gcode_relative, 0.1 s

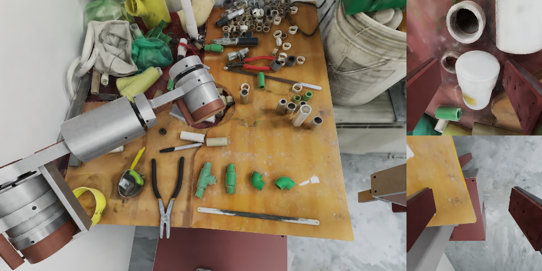R 405 -362 83, -9 15 -98, -16 -98 -14, 63. L 659 111 13, 28 21 -94, -92 33 -20, 50. Camera 348 -58 589, 32 18 -93, 13 -98 -15

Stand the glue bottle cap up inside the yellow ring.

T2 G91 G1 X-0.2 Y-0.3 Z-1.1 A0.0 B0.0 C0.0 S49.5
